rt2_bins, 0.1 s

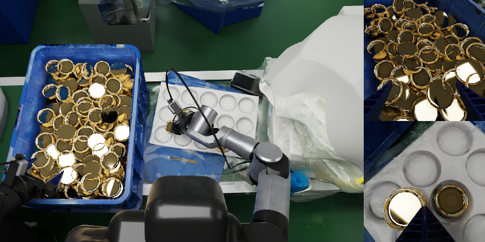R 505 5 61, 40 34 -85, 65 -76 0, 3. L 243 415 342, 74 -31 -60, -39 -92 0, 103. Camera 26 -22 1304, 36 1 -93, 1 -100 -1

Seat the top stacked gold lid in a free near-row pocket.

0 126 125 131 128 128 128 255 128 128 128 128 128 128 0
